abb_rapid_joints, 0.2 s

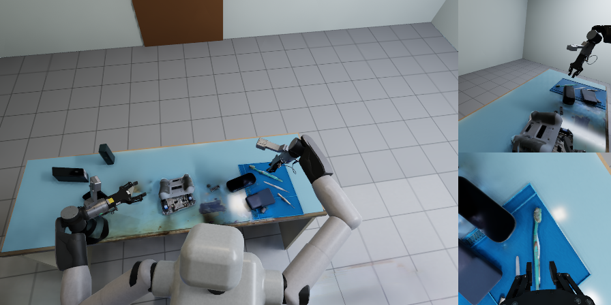R joints 97 41 -104 -65 42 38 63, 556 -195 87, 13 32 -94, 93 -37 0, 26. L joints 43 50 -52 -103 -53 22 -69, 351 375 171, 64 -72 -27, -70 -69 16, 70. Camera -99 -23 1244, 53 2 -85, 8 -100 2
T_ROB_R: MoveAbsJ [97.2,40.7,-104.3,-65.3,41.8,38.3,63.0], vmax, fine, tool0;
T_ROB_R: g_MoveTo 26.0;
T_ROB_L: MoveAbsJ [42.9,50.2,-52.1,-103.4,-52.6,22.3,-68.7], vmax, fine, tool0;
T_ROB_L: g_MoveTo 70.4;

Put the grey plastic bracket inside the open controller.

T_ROB_R: g_MoveTo 26.6;
T_ROB_L: MoveAbsJ [30.4,55.4,-43.3,-110.8,-50.7,32.4,-65.7], vmax, fine, tool0;
